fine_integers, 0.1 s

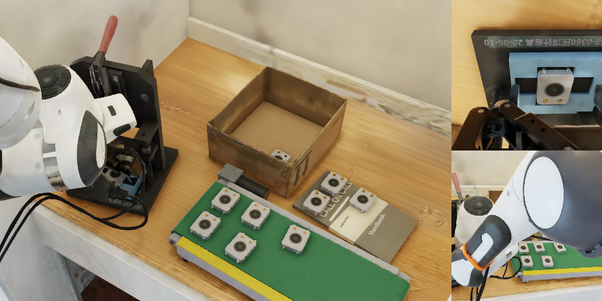R 592 229 53, 29 10 -95, -32 95 0, 81. Camera 149 -369 899, 54 40 -74, 59 -81 0
59243,22852,5267,-4577,27910,782,8114

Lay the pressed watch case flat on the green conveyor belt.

58915,22730,5234,-4561,27974,774,8164
